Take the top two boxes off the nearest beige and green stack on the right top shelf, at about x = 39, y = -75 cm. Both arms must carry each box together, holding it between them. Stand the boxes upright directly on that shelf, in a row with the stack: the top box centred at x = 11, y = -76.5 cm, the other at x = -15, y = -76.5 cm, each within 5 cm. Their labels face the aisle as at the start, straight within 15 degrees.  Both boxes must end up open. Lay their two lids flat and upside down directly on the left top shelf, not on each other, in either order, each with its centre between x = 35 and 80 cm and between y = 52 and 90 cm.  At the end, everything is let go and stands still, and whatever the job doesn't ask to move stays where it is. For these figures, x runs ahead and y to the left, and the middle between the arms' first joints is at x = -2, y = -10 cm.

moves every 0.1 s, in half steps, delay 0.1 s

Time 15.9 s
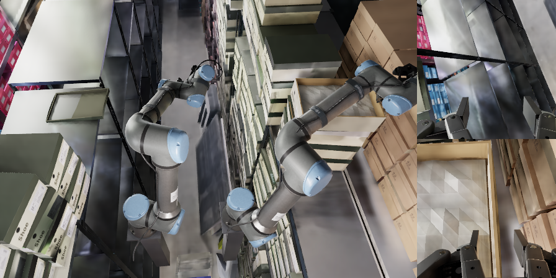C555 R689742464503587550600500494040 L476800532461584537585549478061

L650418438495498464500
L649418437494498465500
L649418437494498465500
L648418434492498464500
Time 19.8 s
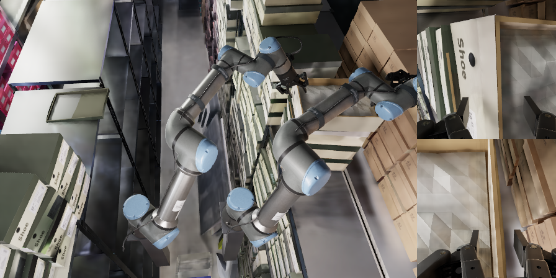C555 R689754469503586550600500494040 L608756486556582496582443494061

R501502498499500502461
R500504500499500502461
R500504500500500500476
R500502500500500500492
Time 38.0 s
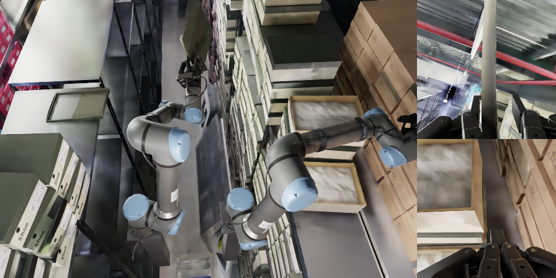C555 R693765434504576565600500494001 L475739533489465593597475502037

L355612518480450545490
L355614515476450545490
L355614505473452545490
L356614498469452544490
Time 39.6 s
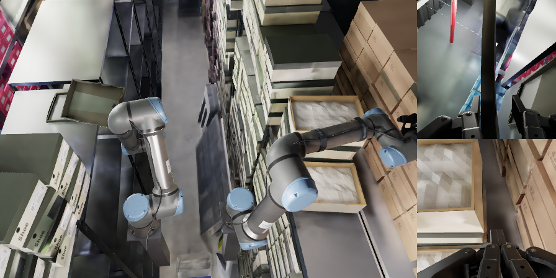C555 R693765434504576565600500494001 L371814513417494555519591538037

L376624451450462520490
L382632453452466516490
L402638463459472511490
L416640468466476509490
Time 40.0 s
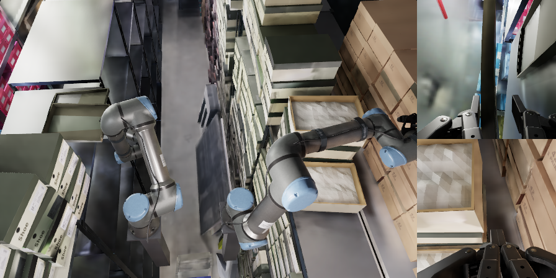C555 R693765434504576565600500494001 L350837504407498537502599511037

L446622482476486505490
L464606488486492502490
L485574496
L491556498
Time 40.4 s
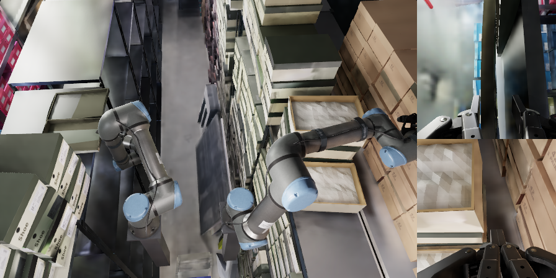C555 R693765434504576565600500494001 L342857502405500530500600501037

L498532499
L500522500
L500510500
L500506500
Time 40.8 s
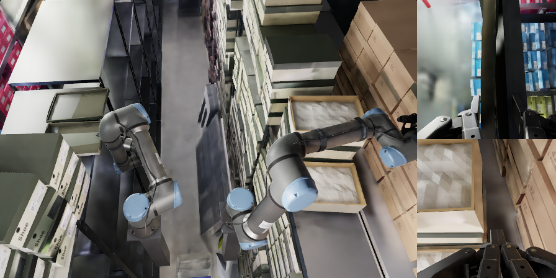C555 R693765434504576565600500494001 L342861502405500530500600501037

L500504500
L500504500
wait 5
R500500500500500500539 L500500500500500500524
R500500500500500500539 L500500500500500500524
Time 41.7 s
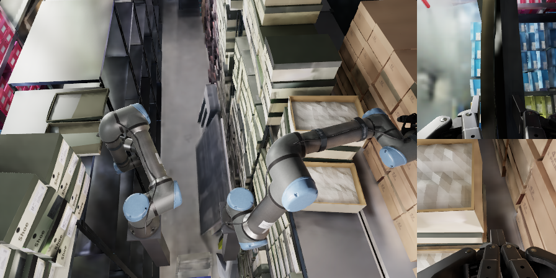C555 R693765434504576565600500494001 L342861502405500530500600500037

R500500500500500500539 L507500500500502500524
R500500500500500500526 L513500500500504500519
R500502507502498501514 L540494503498510499506
R497502513500496503500 L564490506497516498500
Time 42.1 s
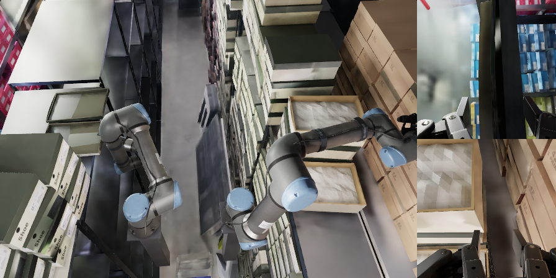C555 R693765434504576565600500494040 L344862502405500532500600499061

R491508536501494508500 L603474510486524495500
R484512553499490512500 L624464512476530492500
R479516570499488514500 L649448516463534489500
R480516573499486514500 L655440518460534490500
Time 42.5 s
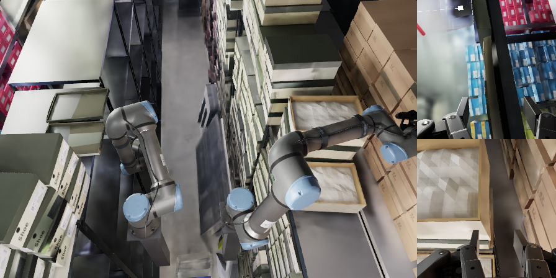C555 R690767444494576564600507501040 L369855504414514550504598481061

R484522563500490513500 L661432517460534492500
R487526553502492511500 L660432514462536496500
R493524530501496506500 L660432511466538499500
R495522516 L660432511467538500500
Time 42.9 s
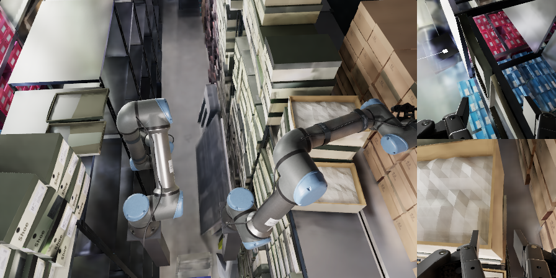C555 R687770452487575565599512505040 L395845506426528561501591459061

R499514504 L662432508469538501500
R499508504 L662434505469540504500
L663434504471542505500
L662436503472542507500
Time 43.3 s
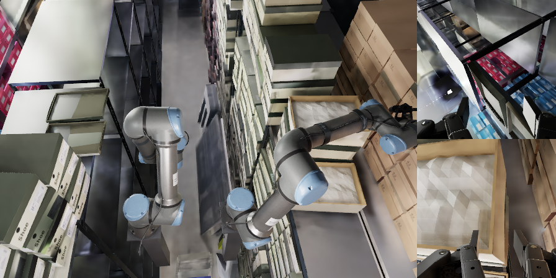C555 R687772452487575564599513505040 L425834508442541571486581442061

L663436501475542506500
L663436501475542506500
L663436501476544505500
L664434499476544505500
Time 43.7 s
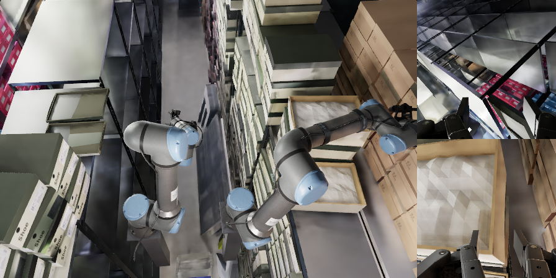C555 R687772452487575564599513505040 L455823508461552576466569436061

L664434497476544505500
L665432495475544503500
L662432493476546502500
L662432493474546501500
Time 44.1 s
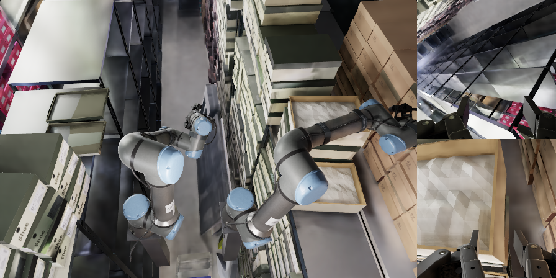C555 R687772452487575564599513505040 L485811508481564575446557438061

L660432489474546501500
L661430487473544502500
L659430483473544499500
L660428481473544499500
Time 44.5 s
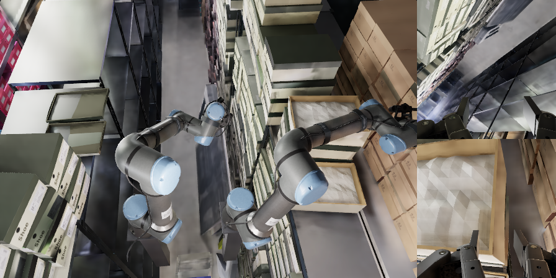C555 R687772452487575564599513505040 L515799505501576565429546447061

L659432480471546498500
L659430480470546500500
L657432479468546499500
L658432477468546496500
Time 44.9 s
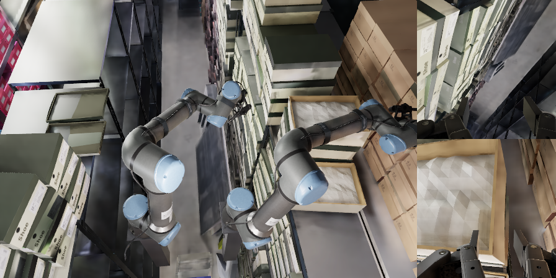C555 R687772452487575564599513505040 L544787502518587546416538462061

L659436476469546494500
L660438479469546494500
L661450480470548493500
L662458483472548491500
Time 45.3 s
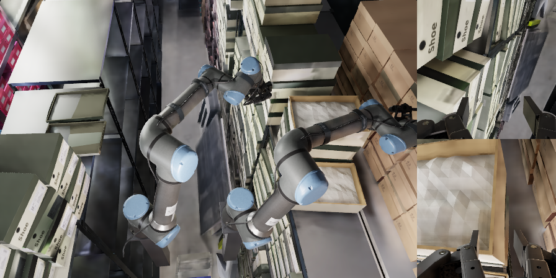C555 R687772452487575564599513505040 L578774498533593517408536484061

L652482485474546491500
L640496488477542490500
L599510492483532492500
L568512494490522493500
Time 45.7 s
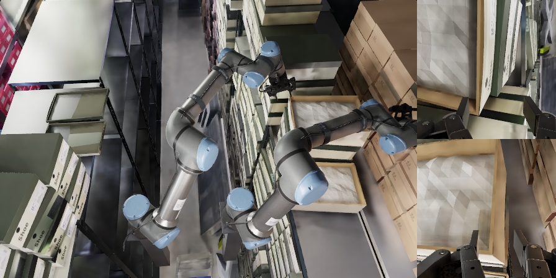C555 R687772452487575564599513505040 L600773496540592496408540501061

L530510497497508498500
L514504498
hold
hold
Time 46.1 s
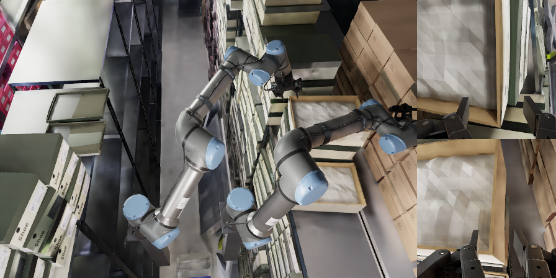C555 R687772452487575564599513505040 L603775496540591494409540503061

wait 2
R500506503 L503504500
R500514507 L506512499
R496526515 L510526500
R495534519 L513532500500502500500
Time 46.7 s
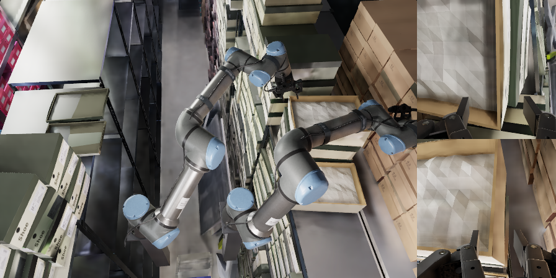C555 R687774453487575564599513505040 L604777496540591493409540503061

R496538522 L513536500
R496536522 L516536499
R497530518 L511532498
R496524515 L508516499
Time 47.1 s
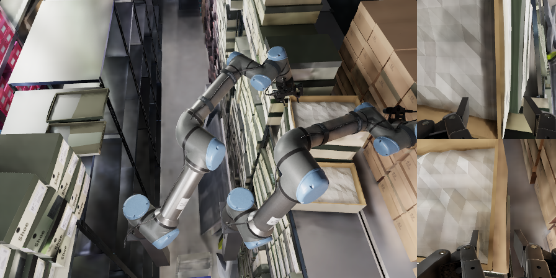C555 R686781457487575564599513505040 L607784495540591493409541504061

R500512507 L502508501
R499506504
R500500500
hold
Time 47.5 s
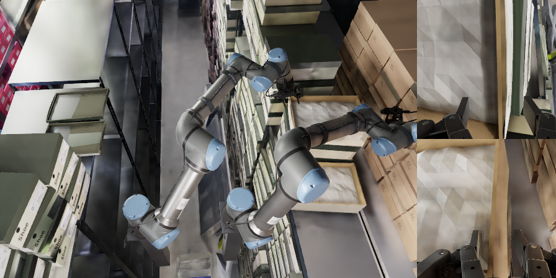C555 R686783458487575564599513505040 L607784495540591493409541504061

R500498500500500500461
R500498500500500500461
R500498500500500500461
R500498500500500500476
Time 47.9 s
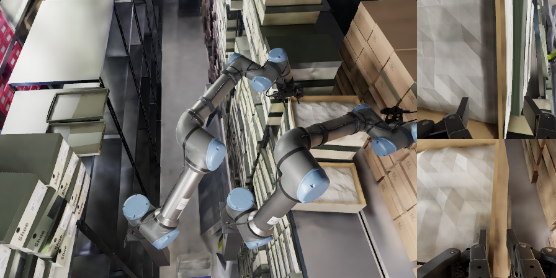C555 R686783458487575564599513505009 L607785495540591493409540504061

R501500498500500500492
R500500497500500500494
R501500498500500500494
R500500500500500500494
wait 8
L500500503500500500460
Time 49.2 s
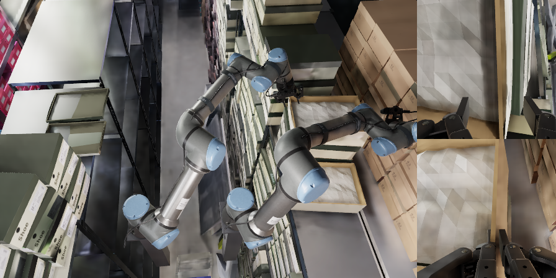C555 R686783458487575564599513505007 L607785496540591493409540504061

L501500506500500500460
L501500506500500500460
R500498500 L500500503500500500460
R500498500 L500500500500500500470
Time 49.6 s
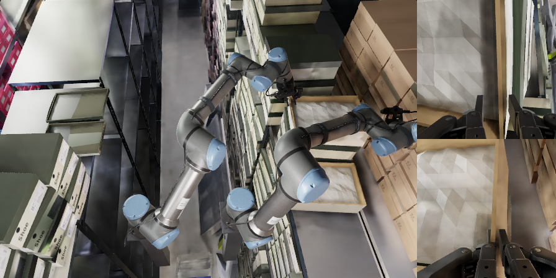C555 R686783458487575564599513505007 L607785496540591493409540504021

R501498498 L500500500500500500479
R500496500 L500498497500500500487
R500494500 L500496497500500500488
R501482496 L500482493500500500488
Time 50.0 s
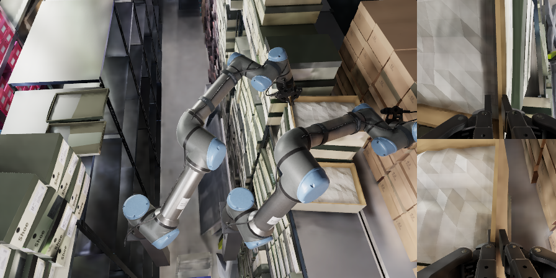C555 R686782458487575564599513505007 L607784496540591493409540504012

R502468491 L500470490
R501466488 L503466490
R501470488 L503472490
R500482493 L502484494
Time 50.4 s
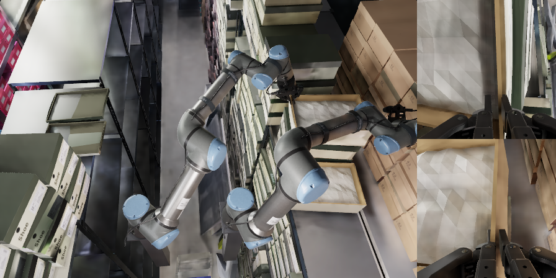C555 R686778457487576564599513505007 L607780495540591493409540504012

R500490497 L501490496
R498496499 L500496500
R498496499
R498496499 L500496500
L500496500
L500496500
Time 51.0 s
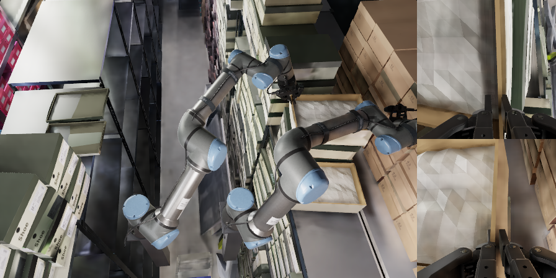C555 R686777456487575564599513505007 L607779494540591493409540504012

L500494500
L500496500
L500496500
hold
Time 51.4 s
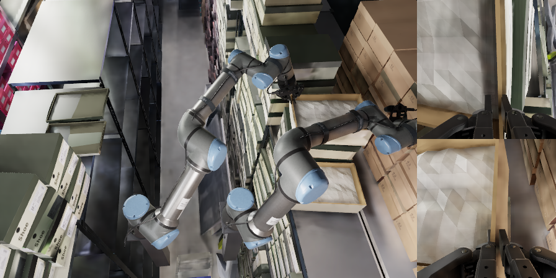C555 R686777456487575564599513505007 L607779494540591493409540504012

hold
R501500483 L502498481
R502500464 L504498462
R503500417 L505500418
R503500387 L505500388
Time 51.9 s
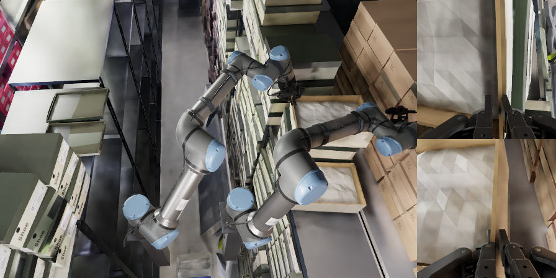C555 R687777450487575564599513505007 L608779488540591493409541504012

R504500360 L507500359500502500490
R505500358 L506498356
R506498354 L509498353
R506496354500502500493 L507498352
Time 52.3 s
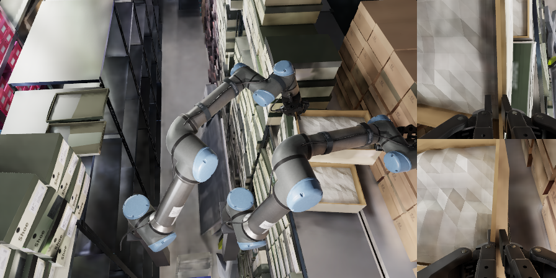C555 R687777423487575564599513505007 L609779462540591493409541505012

R506500354 L509500353
R507504352 L507502352
R506518356 L508516358500502500490
R506530361 L507528359
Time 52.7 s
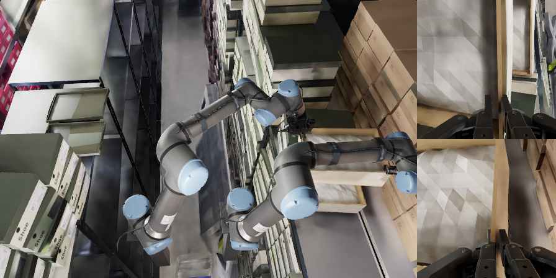C555 R688777396488575565599513504007 L610779435540591493409541505012

R504554367 L506552366
R504568370499502502493 L505564371
R503580374 L506576374500502500490
R503582374 L505578375
